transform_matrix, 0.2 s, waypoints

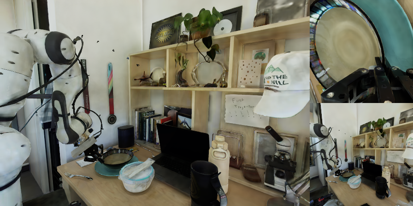R 402 283 50, 54 -19 -82, -77 28 -57, 6. Camera 85 -560 504, 65 75 -12, 75 -66 0
matrix: -0.340 -0.770 0.539 0.402 -0.940 0.281 -0.192 0.283 -0.004 -0.572 -0.820 0.050; gripper: 0.006

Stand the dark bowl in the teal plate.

matrix: -0.341 -0.773 0.535 0.401 -0.940 0.277 -0.198 0.283 0.005 -0.571 -0.821 0.050; gripper: 0.035
